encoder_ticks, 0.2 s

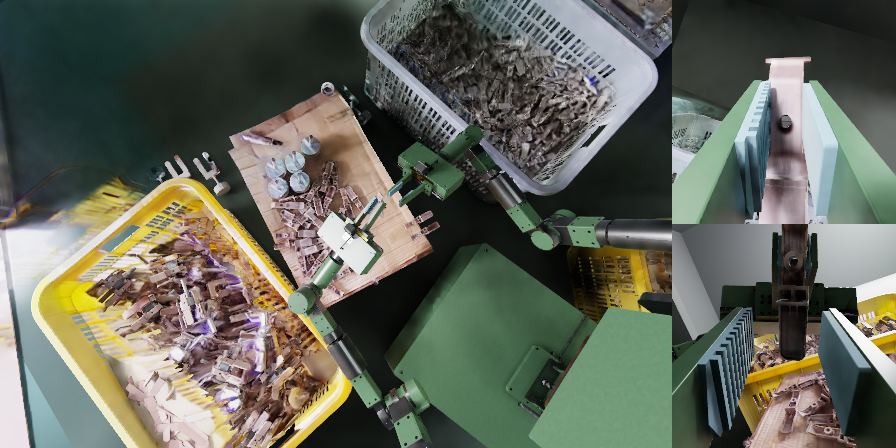R joints 114 -97 -67 -68 85 96 -71, 493 -128 518, 23 96 17, 93 -16 -35, 33. L joints -113 -106 102 -63 -104 73 76, 521 -73 555, 0 -92 38, -93 14 35, 15. Camera 512 103 1309, 8 -11 -99, -80 -60 0
3345,950,1283,1280,3020,3137,1242,33,764,842,3212,1328,860,2883,2908,15

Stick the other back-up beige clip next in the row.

3348,947,1278,1280,3015,3133,1243,33,773,828,3196,1338,835,2894,2930,0
